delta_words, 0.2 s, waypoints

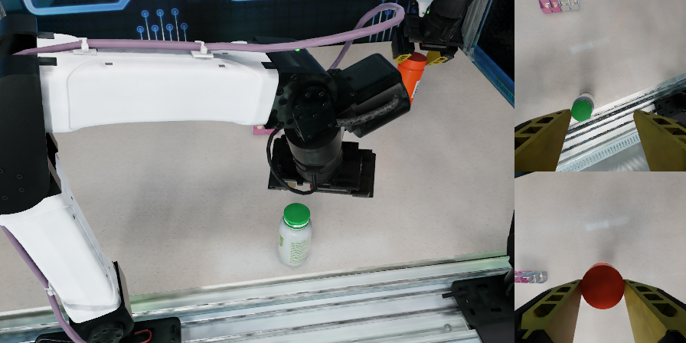R 311 472 797, -10 93 36, 99 10 1, 51. L 90 454 436, 19 89 42, 97 -11 -22, 81. Camera 620, 0 70 71, 100 1 0

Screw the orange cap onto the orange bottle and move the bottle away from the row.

R right 60 up 1 away 54 tipaway 5 ccw 5 tipright 5 close 11 L left 30 down 23 near 7 ccw 5 tipleft 7 close 1
